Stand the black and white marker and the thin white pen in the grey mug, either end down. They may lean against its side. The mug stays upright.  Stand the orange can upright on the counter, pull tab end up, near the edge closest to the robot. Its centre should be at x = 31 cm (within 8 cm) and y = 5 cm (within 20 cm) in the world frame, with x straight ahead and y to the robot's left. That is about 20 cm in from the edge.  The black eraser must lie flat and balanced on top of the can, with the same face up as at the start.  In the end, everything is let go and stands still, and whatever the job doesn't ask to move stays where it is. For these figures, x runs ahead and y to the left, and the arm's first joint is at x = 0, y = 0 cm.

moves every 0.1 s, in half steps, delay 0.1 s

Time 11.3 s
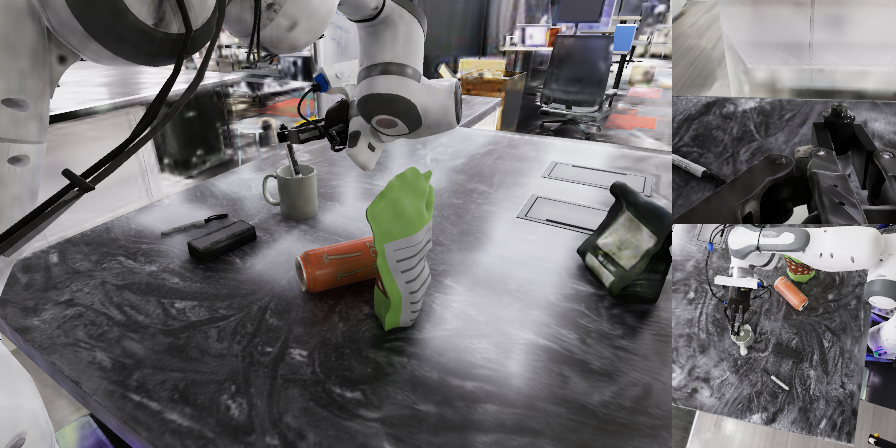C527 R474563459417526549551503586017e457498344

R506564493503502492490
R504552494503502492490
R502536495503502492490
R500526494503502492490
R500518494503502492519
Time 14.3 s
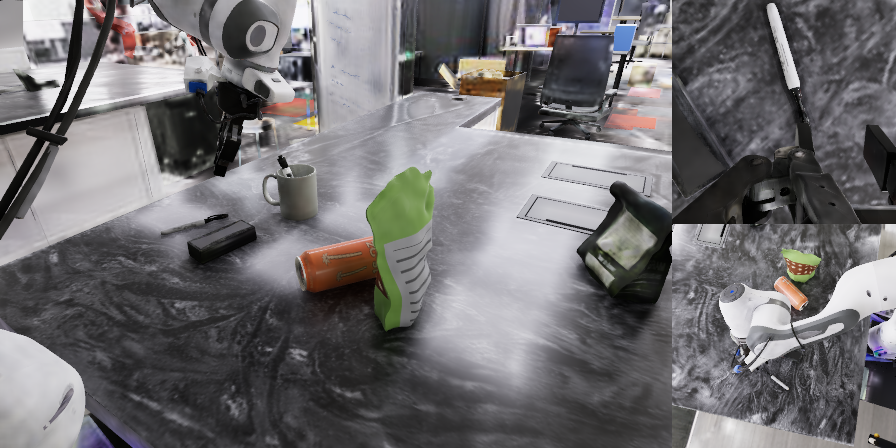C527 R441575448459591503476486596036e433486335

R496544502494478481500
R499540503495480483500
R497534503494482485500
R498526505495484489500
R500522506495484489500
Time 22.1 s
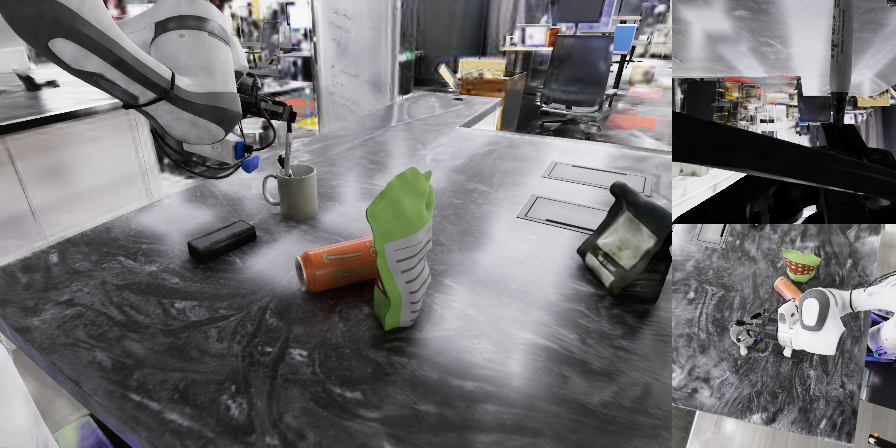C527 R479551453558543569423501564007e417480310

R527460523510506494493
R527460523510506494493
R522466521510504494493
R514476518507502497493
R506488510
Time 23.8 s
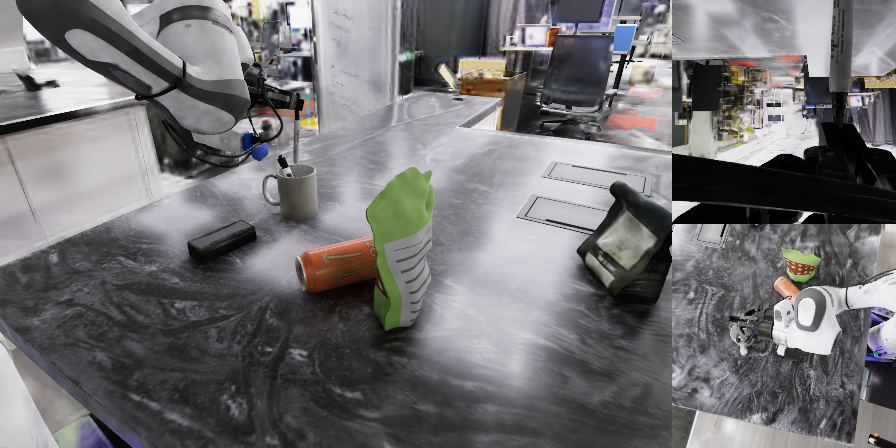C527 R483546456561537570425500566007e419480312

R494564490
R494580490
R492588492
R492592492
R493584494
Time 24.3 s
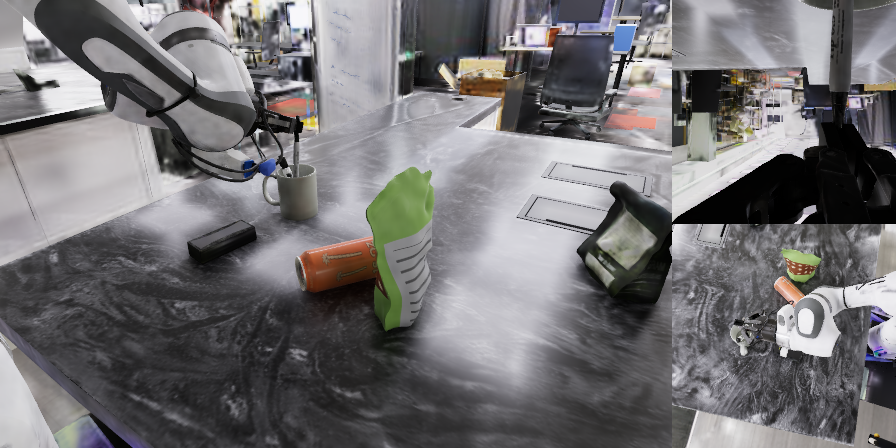C527 R482558454561537570424500565007e421480314

R494576496
R496558495
R497546497
R498530496
R499518498
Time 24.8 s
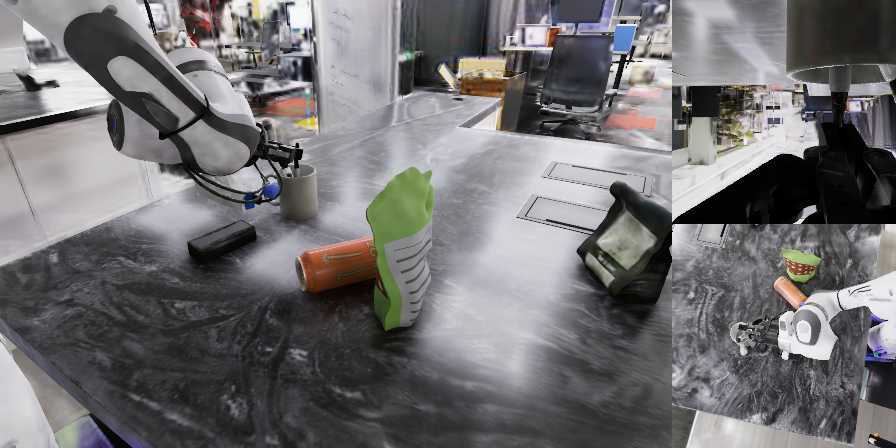C527 R481570453560538570424500565007e424480318

R499510498500502500525
R499506498499502498525
R499504498499500498523
R499506498500500500513
R490494487
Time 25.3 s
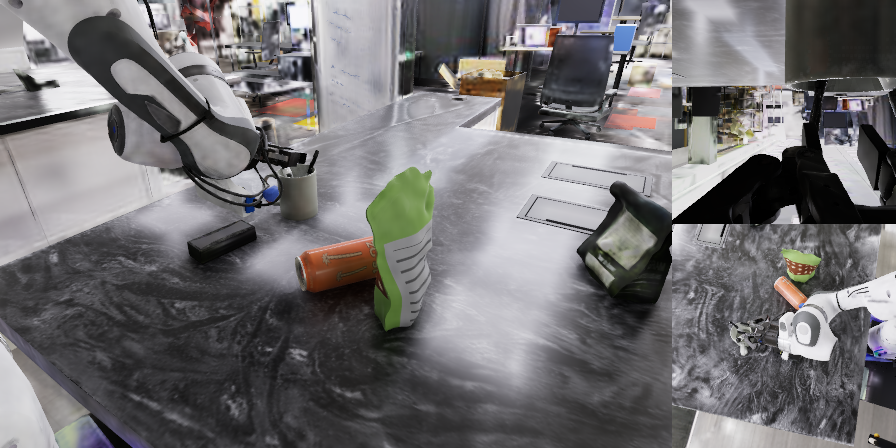C527 R481571453561537570424500566030e424481319

R481480475
R477466455496504506500
R474452433492508512500
R485456413486512519500
R500462398483516522500
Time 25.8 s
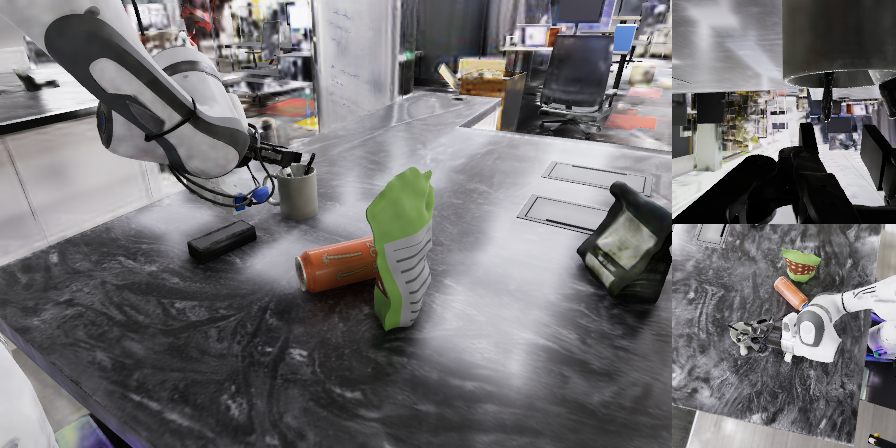C527 R478569450561541568426497567032e421480315

R517476391480516524514
R525488390479516526514
R529494393479516526526
R528498397480516526516
R526500402482516525528
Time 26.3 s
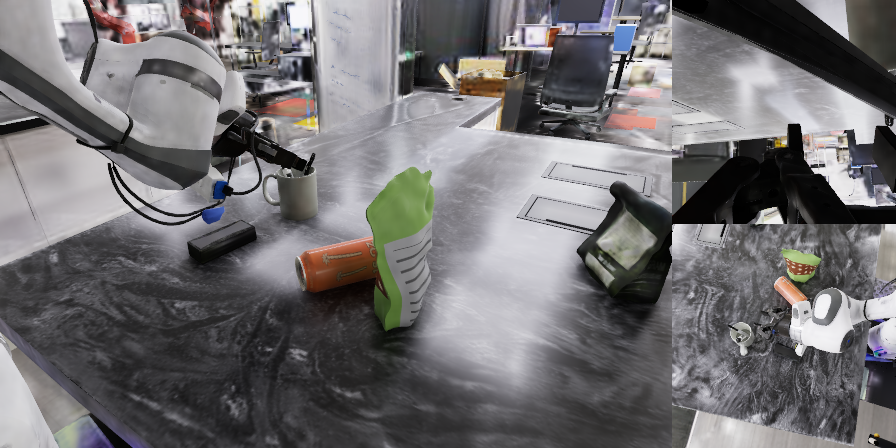C527 R481567434561556555436495576046e413480304

R523500406485514526520
R526502407484516524525
R526502407482516525515
R527504409482518525514
R526504411482518525505
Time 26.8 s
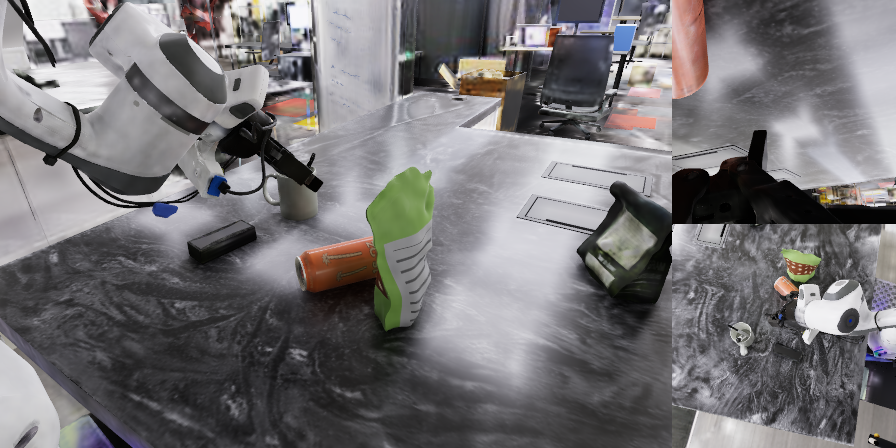C527 R489569416557573538450495586087e412481292

R526504413482518525500
R527506415482518525500
R527508419485514521500
R523506430488510518500
R518504445491506515500
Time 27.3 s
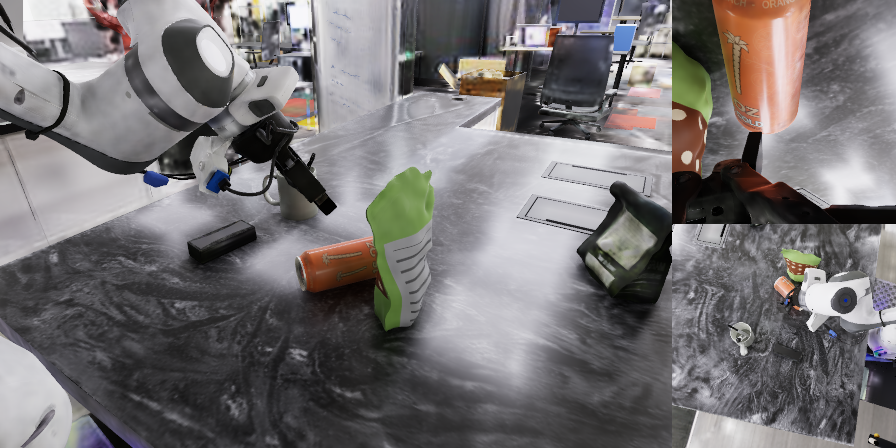C527 R495572401552583522463499593089e413482286

R512506456496502510500
R507508465499498507500
R505508470500496506500
R504506474502496506500
R507500480503496503500
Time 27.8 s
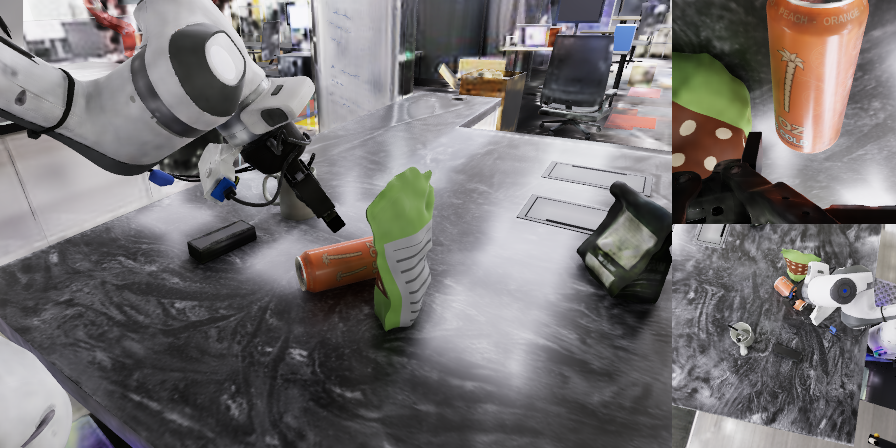C527 R498576392548586515467502594089e413482284

R505502487503496503500
R506504493505494502500
R507506497504494500500
R506506500504494500500
R509500501504494500500
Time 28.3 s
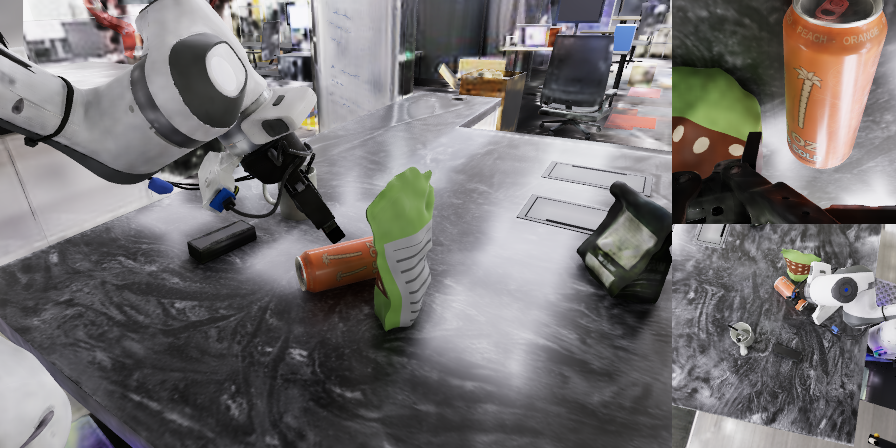C527 R498578389547587514468502595089e413482283

R510496504506494500500
R511492506506494500500
R511492506506494500500
R511490506506494498500
R509490507506494498500
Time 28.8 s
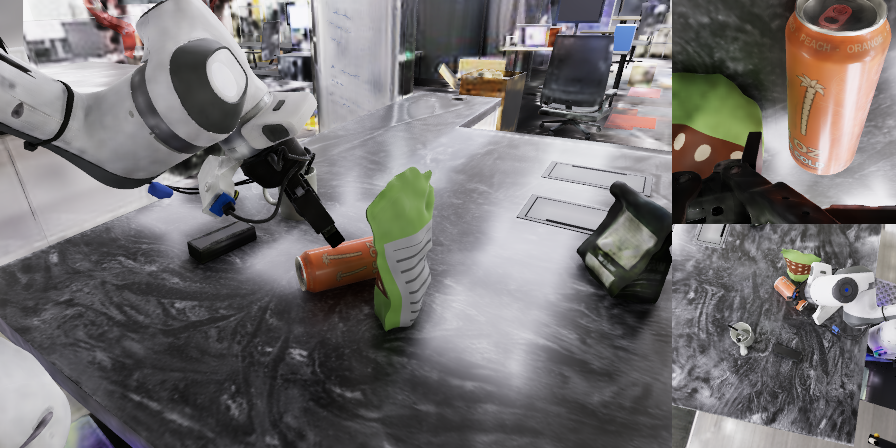C527 R498579389547587514468502595089e413482283

R509492505504494498500
R505494502
hold
hold
hold
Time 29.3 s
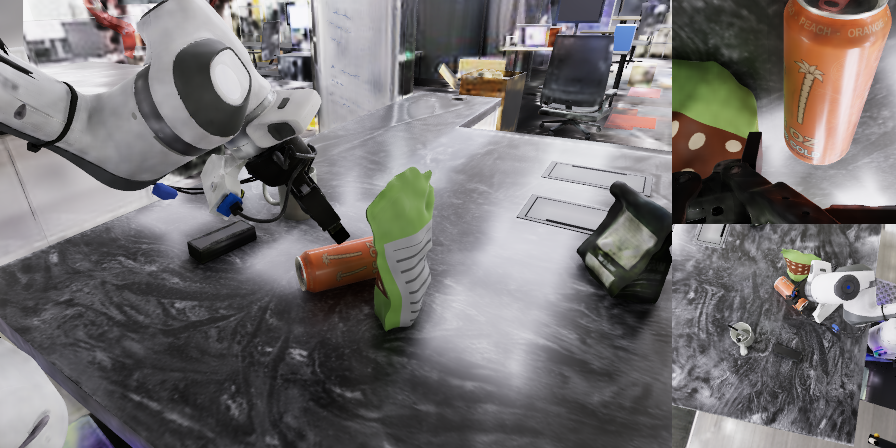C527 R499578390547586517465500594089e412482283

hold
R497520499
R497540499
R497564499
R500582500
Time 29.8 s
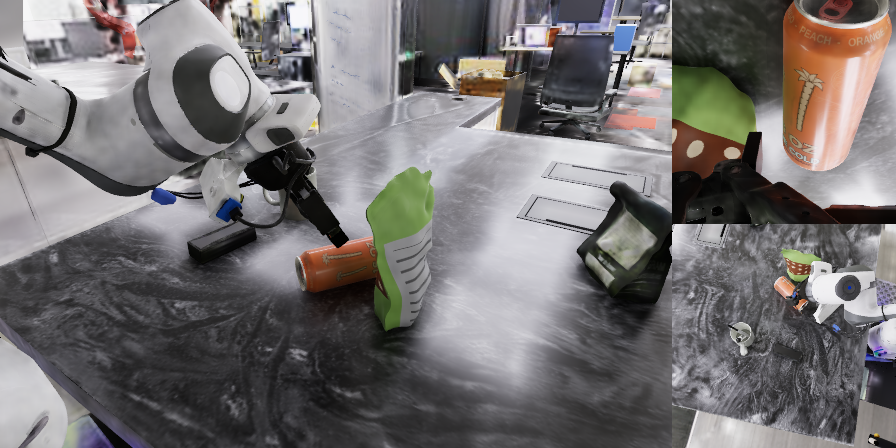C527 R498580390547587518464500593089e412482284

R502586504
R503584507
R502568510498506501500
R503556512500506500500
R503538512
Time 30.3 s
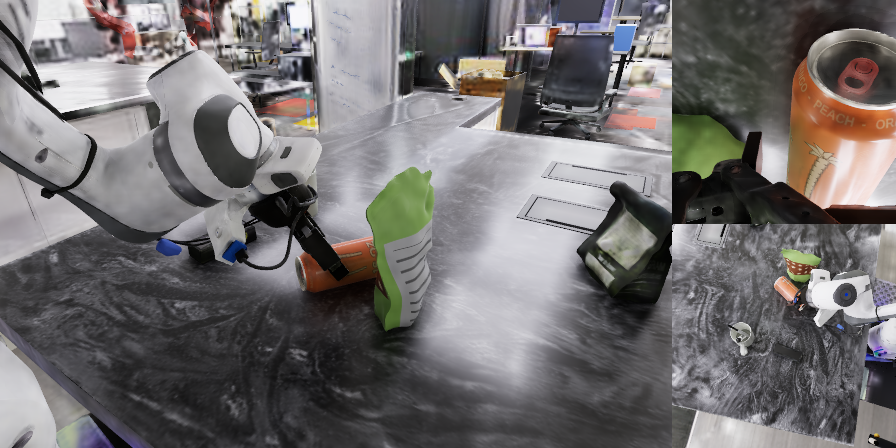C527 R498593388546587518463500593089e414481291

R505526511
R504516509
R504510509
R502506510500504500460
R502506510500504500460
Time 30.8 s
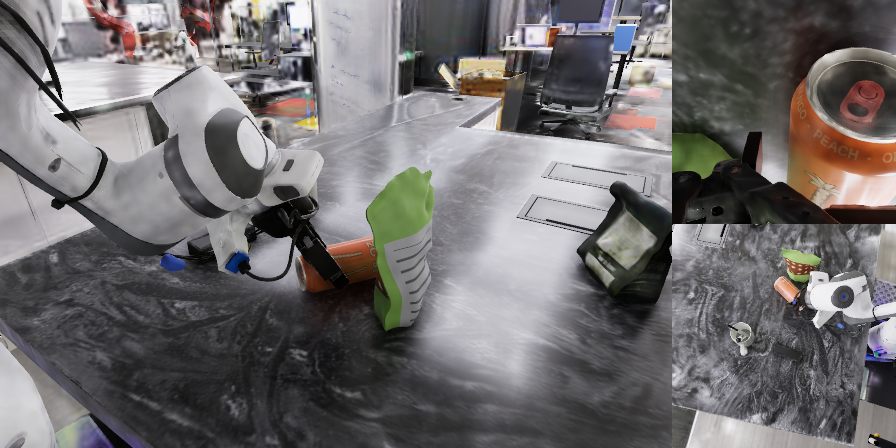C527 R498597389546587518463500593089e416480295

R502506510500504500460
R504504509500504500460
R506502504500504500460
R505502502500502500460
R504490500498500501460
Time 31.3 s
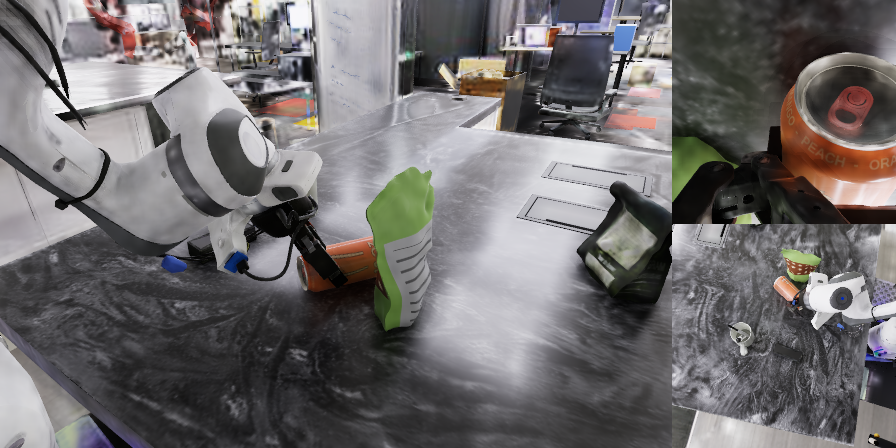C527 R498597390547587518465499594067e417480296

R502476499
R500456496489496500490
R498438496479492502490
R493420494468484502490
R487406495461478506490
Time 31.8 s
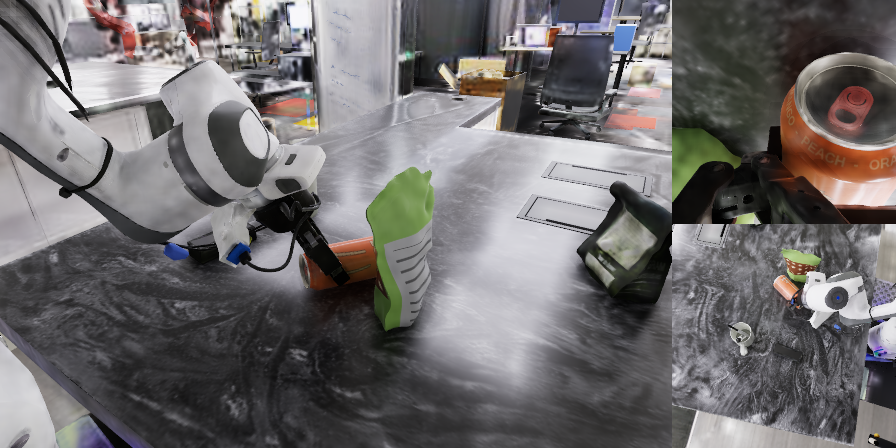C527 R499596389546588512465506594067e417480296

R476406489457476507490
R469412483456474510490
R461424480456472514490
R458434477455472517490
R453442476455472521490
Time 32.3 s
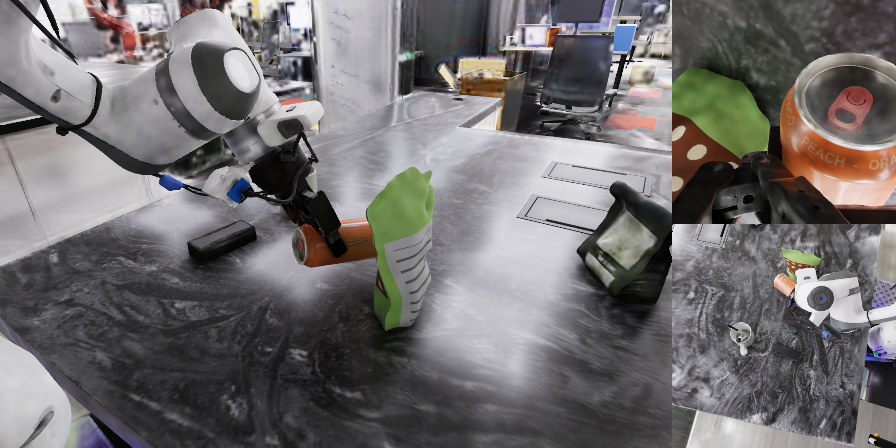C527 R497585387543590492454529584067e418480294

R451448477455472523490
R448454480454472526490
R448456480455472528490
R447460481454474530490
R447460481455474532490
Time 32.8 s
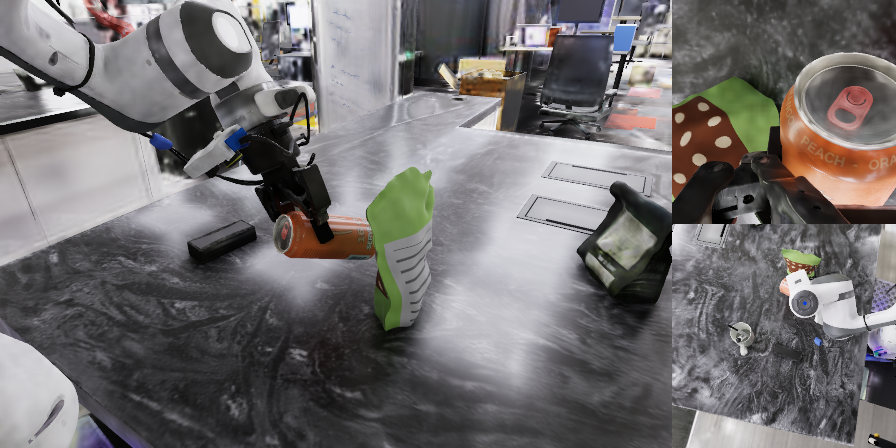C527 R491580382538589474441545568067e419480296

R446460479456476534490
R444460480456476536490
R443460478458476539490
R441460479459478541490
R441460477460478543490
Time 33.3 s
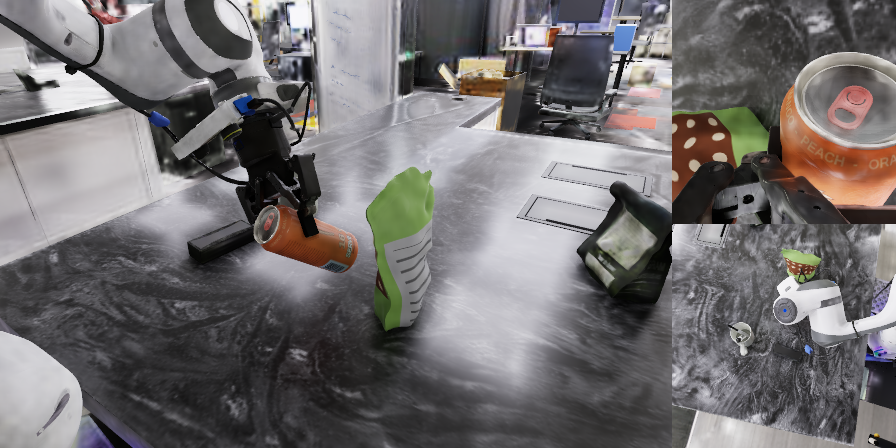C527 R485577378530584454427551546067e422479304

R441460477460480543490
R438460476460480545490
R438460476461482547490
R438460476462482549490
R438460476463484550490
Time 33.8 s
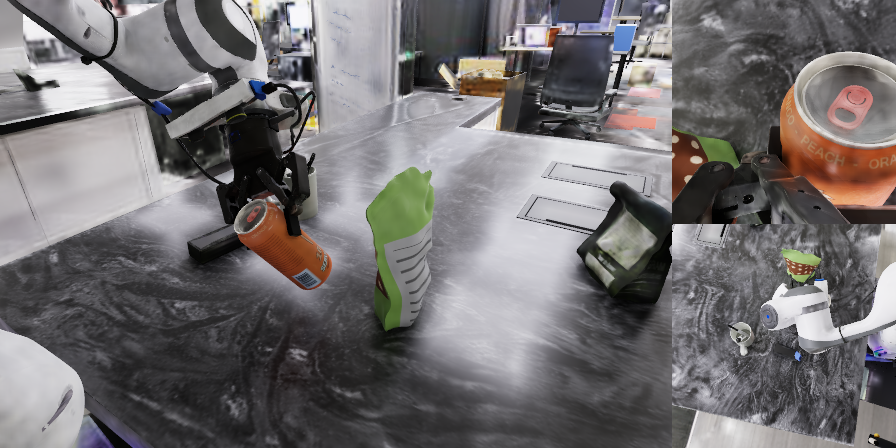C527 R477574373519574435412542523067e426480314

R438460476465486552490
R439462478470488547490
R445462482475492543490
R450466484478492540490
R454470484480494539490
